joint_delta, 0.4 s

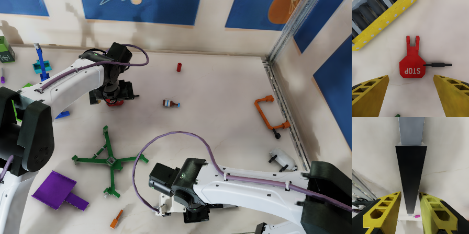R joints 58 91 47 -59 9 -30, 124 -158 13, 0 -27 -96, 100 0 0, 33. L joints -26 136 116 -53 -10 -32, 494 99 36, 34 3 -94, 15 -99 2, 83. Camera -1 -2 699, 53 -14 -84, -8 -99 12

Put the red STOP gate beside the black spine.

R500500500500500500501 L501533505515500507501
